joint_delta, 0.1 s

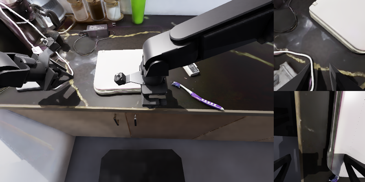R joints -90 18 114 -114 -82 -5 68, 423 -17 43, 0 0 -100, 100 5 0, 100. L joints 73 -76 -99 121 67 9 -34, 490 277 66, 53 -33 -78, -66 -74 -14, 35. Torso joints 60. Base. Camera 218 26 407, 50 0 -86, -1 -100 -1

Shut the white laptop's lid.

R505502503502503494497500 L501499501502501500500501 B500500500
